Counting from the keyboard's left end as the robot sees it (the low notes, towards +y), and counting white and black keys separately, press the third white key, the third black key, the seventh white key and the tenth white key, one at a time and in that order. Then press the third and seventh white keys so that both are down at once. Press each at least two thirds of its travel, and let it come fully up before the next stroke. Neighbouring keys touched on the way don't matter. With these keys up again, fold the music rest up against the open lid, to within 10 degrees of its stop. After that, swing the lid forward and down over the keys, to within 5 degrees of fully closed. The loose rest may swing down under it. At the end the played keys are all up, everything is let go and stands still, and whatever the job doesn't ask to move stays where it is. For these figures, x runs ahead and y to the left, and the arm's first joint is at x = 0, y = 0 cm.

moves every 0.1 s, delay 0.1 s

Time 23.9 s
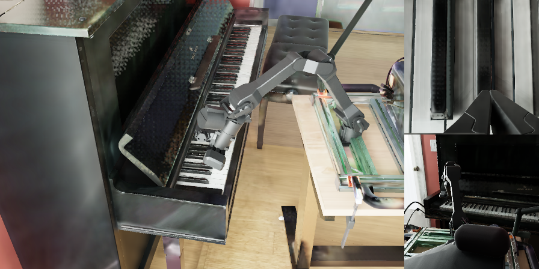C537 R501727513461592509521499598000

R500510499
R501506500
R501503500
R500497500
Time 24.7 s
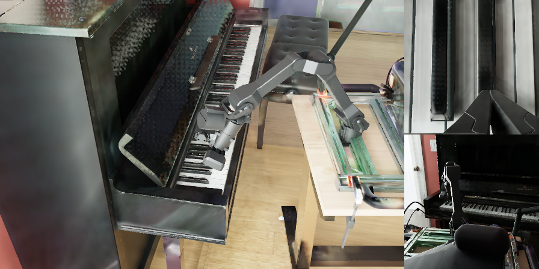C537 R501726513461592509520499598000

R510497511
R510496511
R507497507
R508499507
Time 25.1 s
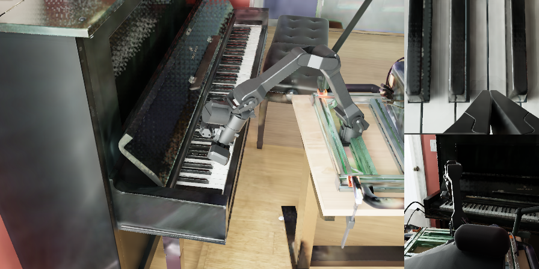C537 R504724517461592509521499598000

R509500509
R510501510
R509501510
R509505508
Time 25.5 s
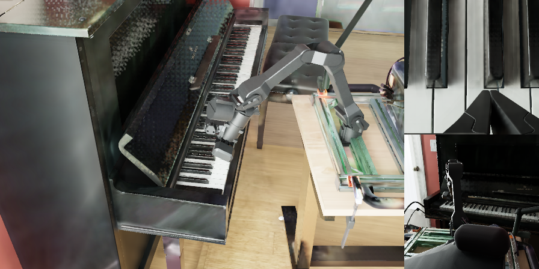C537 R508724521461592509521499598000

R508509508
R508511507
R508511507
R505507505
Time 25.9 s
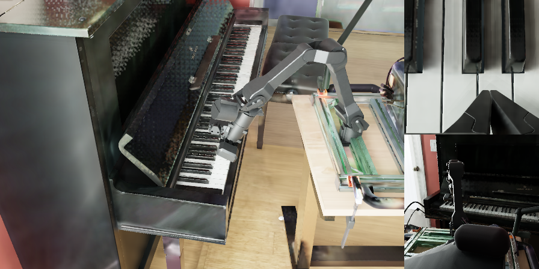C537 R511727524461592509520499598000

R502508501
R500511500
R500512499
R501511499
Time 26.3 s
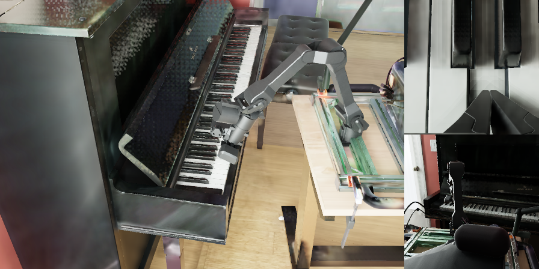C537 R512732525461592509520499598000

R500505499
R501503500
R500497500
R500490499
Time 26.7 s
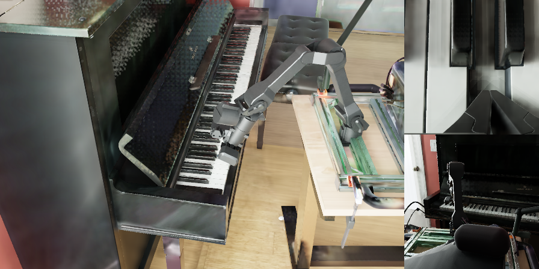C537 R512732525461592509520499598000

R500487499
R502489505
R502492510
R503494513
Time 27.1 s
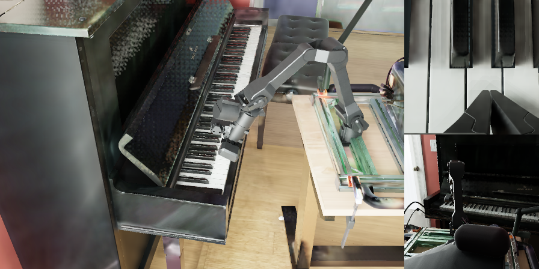C537 R512728527461592509520499598000

R503494513
R503497509
R502499510
R503499512
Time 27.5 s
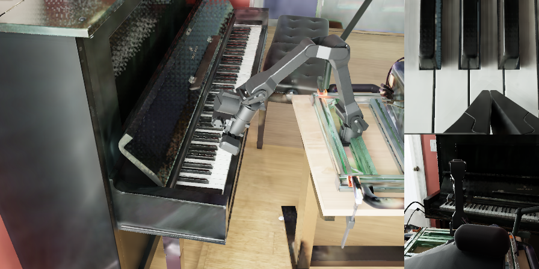C537 R513726531461592509521499598000

R503499514
R503500513
R503502513
R503504513
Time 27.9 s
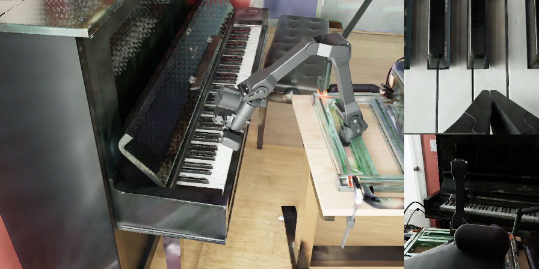C537 R514726537461592509521499598000

R502505513
R503505513
R502503510
R501507504
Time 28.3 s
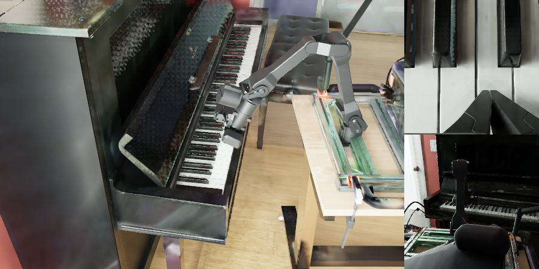C537 R515728542461592509521499598000

R500512500
R501513499
R500510500
R500505500
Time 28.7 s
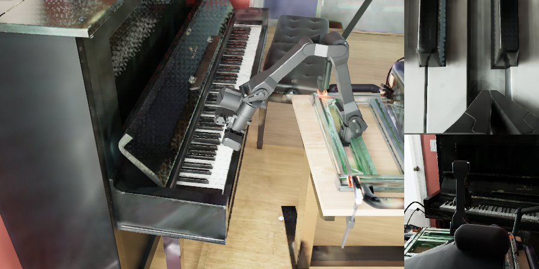C537 R515732542461592509521499598000

R501502500
R501496499
R500490499
R500487500
R499488494
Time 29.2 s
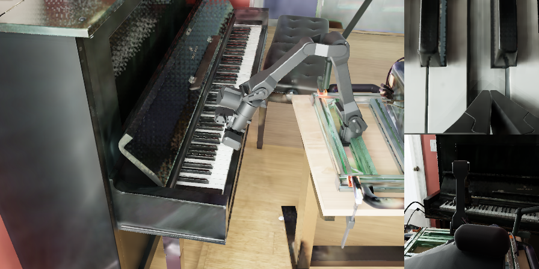C537 R515729542461592509521499598000

R498491489
R497492486
R498494490
R498497489500500500540
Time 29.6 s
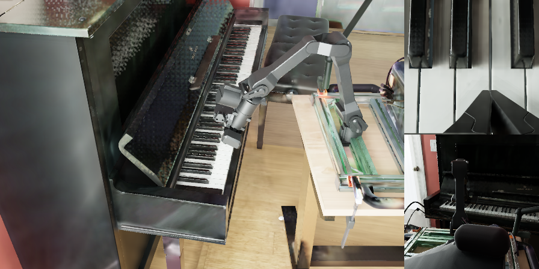C537 R514726538461592509520499598000

R498500488500500500540
R497500485500500500540
R497500485500500500540
R497500485499500500538
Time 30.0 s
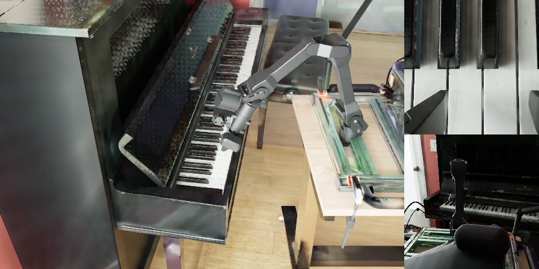C537 R514726533461592509520499598053

R497500485500500500527
R497500486500500500505
R498500485
R497500486
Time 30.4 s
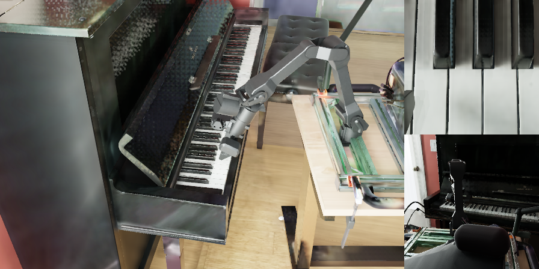C537 R512726527461592509520499598086

R497500486
R497500485
R498500485
R498500486
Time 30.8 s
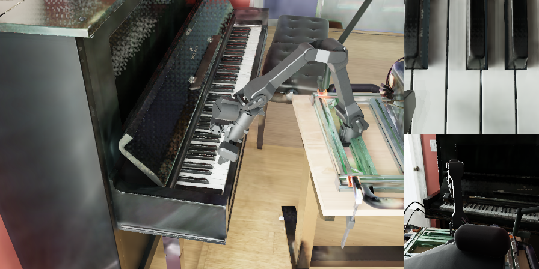C537 R511726521461592509520499598086

R498500487
R498500491
R498502493
R498503492
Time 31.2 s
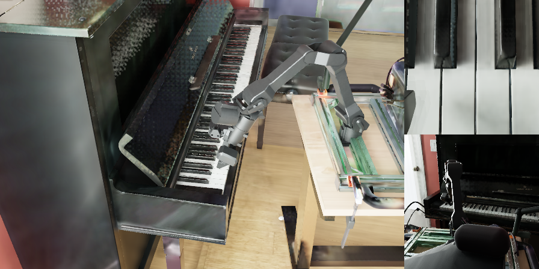C537 R510726517461592509520499598086

R499504492
R499503493
R499503494
R498503494
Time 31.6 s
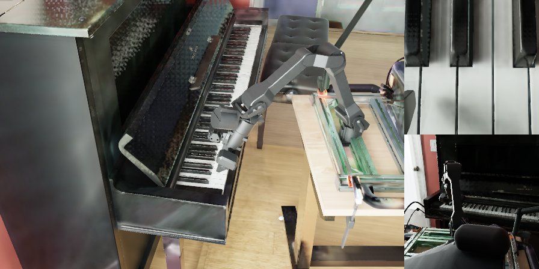C537 R510728515461592509520499598086

R499502494
R500501496
R499502499
R500504499
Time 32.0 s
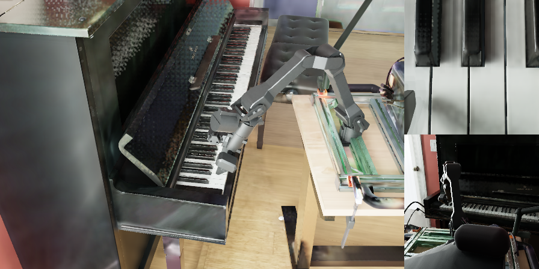C537 R510729513461592509520499598086

R500505500
R500505500
R501505500
R501505500
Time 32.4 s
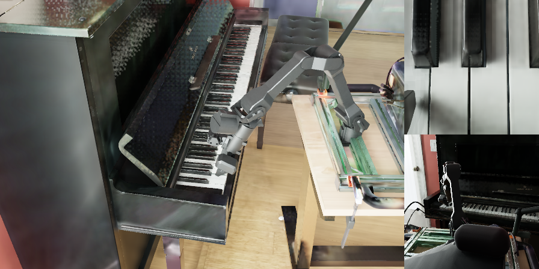C537 R510730513461592509520499598086

R500504500
R500505500
R500505500
R500505500
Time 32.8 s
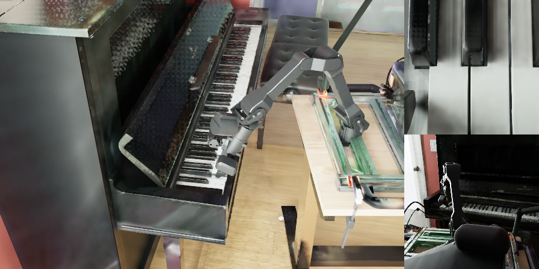C537 R510732513461592509520499598085

R500504500
R501504500
R501503500
R501503500
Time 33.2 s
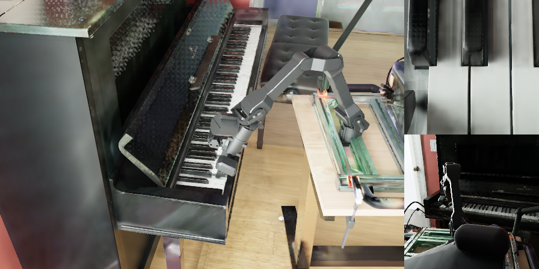C537 R510732513460591509520499598085

R500503500
R500503500
R500503500
R500503500
R500503500
R501503500
R501503500
R500503500
R500503500
R500503500
R501503500
R500503500
R500497500
R501491500
R500487500
R500485500
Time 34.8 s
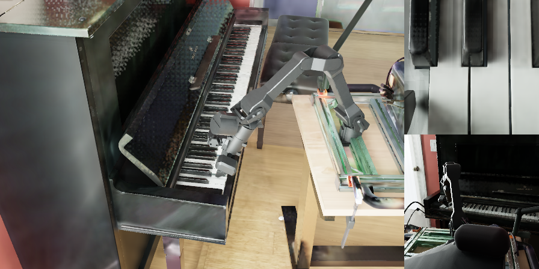C537 R510730513461592509520499598085

R500485500
R501485500
R501485499
R502485499
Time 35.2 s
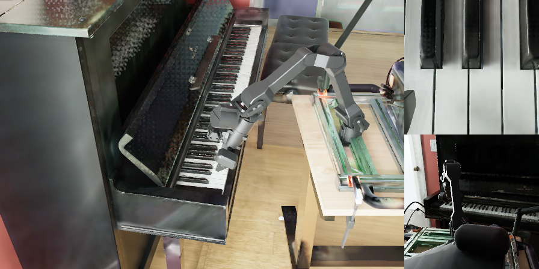C537 R510724513461592509520499598085

R502485499
R502485499
R500491499
R500497499
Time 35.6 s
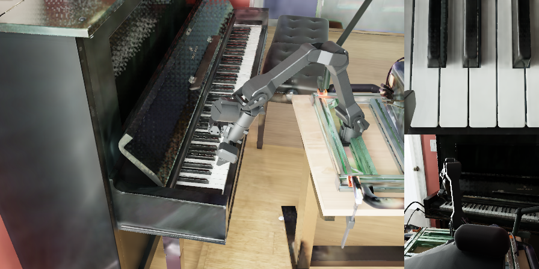C537 R510719513461592509520499598085

hold
hold
R499500502499501501500
R495500506497504502500
R489500512495509505500
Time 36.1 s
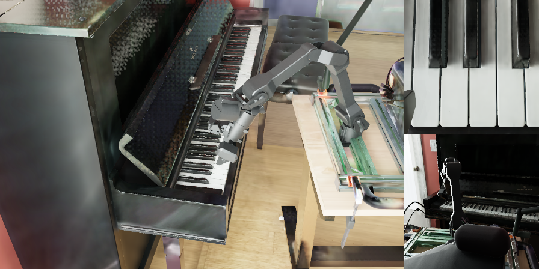C537 R509719514460591508522501598085

R484499519492513508500
R480499526489517510500
R477497533486520513500
R476495539485522515500
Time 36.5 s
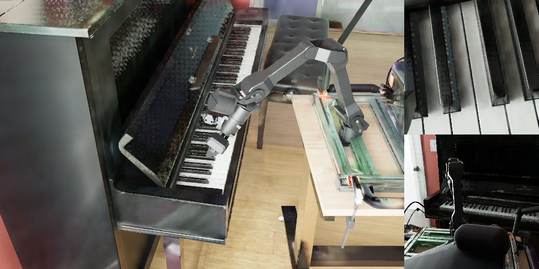C537 R503719522452587507539514591085

R476493545484523516500
R478491551482525517500
R482488555481525519500
R486485558482525521500
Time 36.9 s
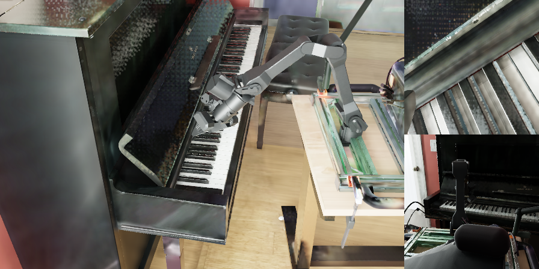C537 R493716543433574508561549562085

R491482560483524522500
R497480562483522522500
R502478561483521522500
R507478557485519522500
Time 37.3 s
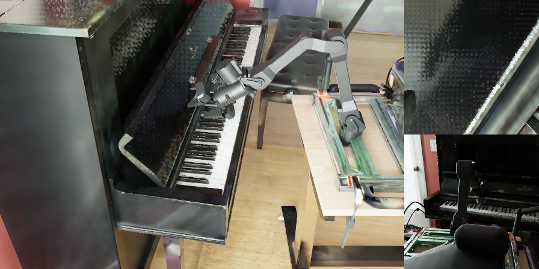C537 R491708568417553518556578528085

R512478552487516521500
R515479548488514519500
R517480542490512518500
R517482534492510516500
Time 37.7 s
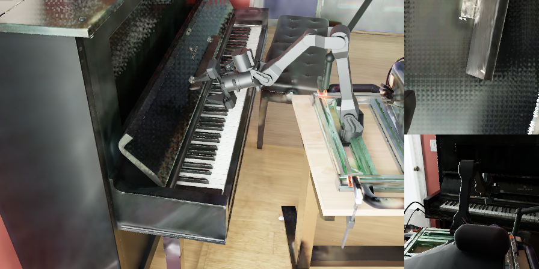C537 R495701586411536528539592506085

R515485527494508513500
R511488518496505509500
R507493510497503505500
R503497504
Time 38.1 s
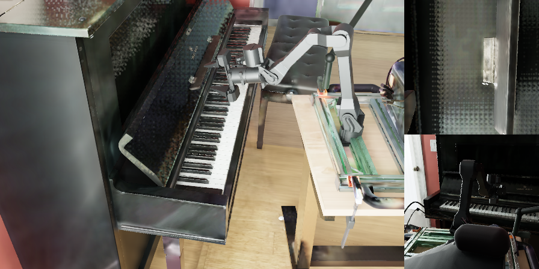C537 R500695596410523536523597494085

hold
hold
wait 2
R494500500
R488500502
